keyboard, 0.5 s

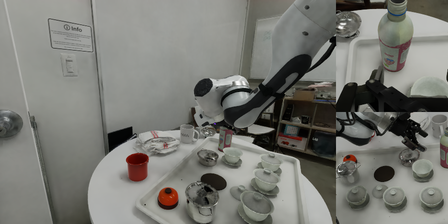R 282 283 731, 49 66 57, 77 -2 -64, 85. Camera 435, 0 26 97, 100 -2 0

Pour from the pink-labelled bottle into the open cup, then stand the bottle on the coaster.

> d1 w15 i2 l2
